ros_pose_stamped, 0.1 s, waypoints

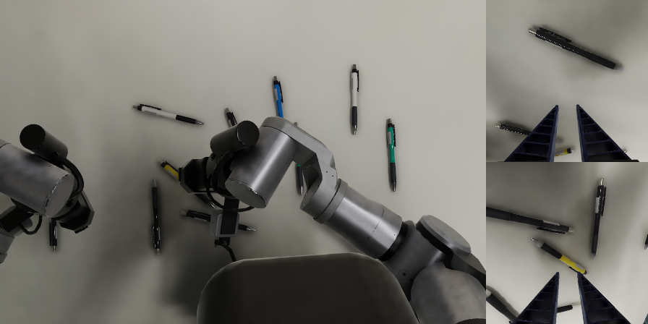R 331 90 51, 1 42 -91, -1 91 42, 27. L 310 293 50, 0 0 -100, 91 42 0, 26. Camera 130 16 1138, 21 -2 -98, -8 -100 0
right_pose: {position: {x: 0.3310, y: 0.0903, z: 0.0515}, orientation: {x: -0.004, y: 0.977, z: 0.213, w: 0.008}}
right_gripper: {position: 0.0274}
left_pose: {position: {x: 0.3098, y: 0.2928, z: 0.0504}, orientation: {x: -0.538, y: -0.843, z: 0.000, w: 0.002}}
left_gripper: {position: 0.0263}

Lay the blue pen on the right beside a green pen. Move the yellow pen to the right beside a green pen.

right_pose: {position: {x: 0.3713, y: 0.0413, z: 0.0583}, orientation: {x: -0.011, y: 0.987, z: 0.158, w: 0.014}}
right_gripper: {position: 0.0283}
left_pose: {position: {x: 0.3179, y: 0.2360, z: 0.0567}, orientation: {x: -0.666, y: -0.746, z: 0.000, w: 0.003}}
left_gripper: {position: 0.0277}
